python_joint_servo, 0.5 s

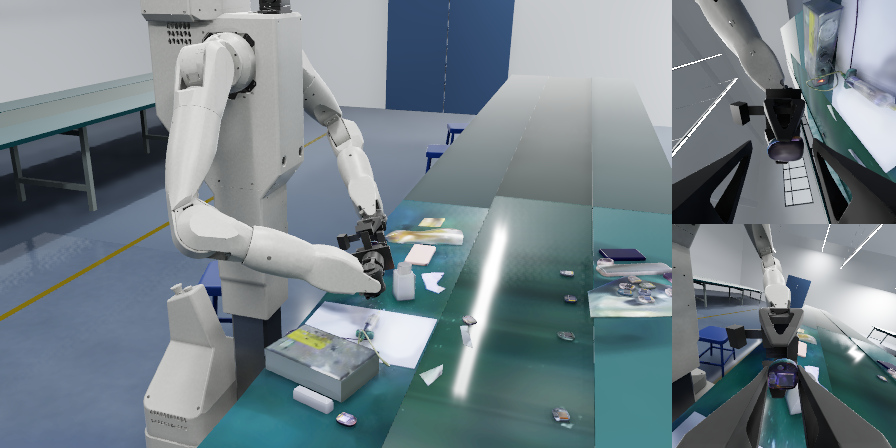R joints -11 -39 41 84 -35 35 75, 403 -68 192, -26 97 1, 93 25 26, 33. L joints 20 44 -71 -97 -75 -9 -28, 395 -55 191, 26 -97 0, 25 7 -97, 72. Torso joints -192. Base. Camera 863 -1684 875, -31 89 -34, 94 33 0
right.servo_j([-0.188, -0.678, 0.712, 1.459, -0.611, 0.615, 1.317])
right.gripper.move(0.033)
left.servo_j([0.353, 0.765, -1.238, -1.700, -1.311, -0.161, -0.496])
left.gripper.move(0.072)
torso.move(-0.192)
base.move(0.000, 0.000, 0.000)

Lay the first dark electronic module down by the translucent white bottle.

right.gripper.move(0.000)
left.servo_j([0.355, 0.765, -1.238, -1.694, -1.311, -0.160, -0.490])
left.gripper.move(0.000)
